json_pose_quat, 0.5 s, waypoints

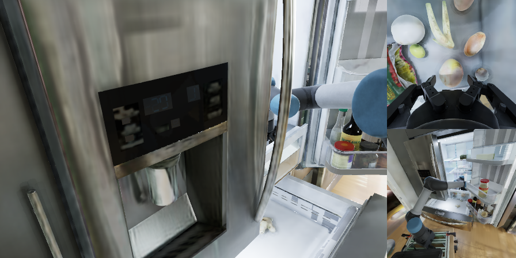R 750 -268 74, -3 -7 -100, -16 -99 7, 85. Camera 276 540 617, 66 -61 -43, -69 -72 -5
{"arm": {"position": [0.750, -0.268, 0.074], "rotation": [0.035, 0.996, -0.079, -0.014], "gripper": 0.085}}

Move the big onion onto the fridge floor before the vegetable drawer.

{"arm": {"position": [0.749, -0.270, 0.037], "rotation": [0.035, 0.995, -0.090, -0.014]}}
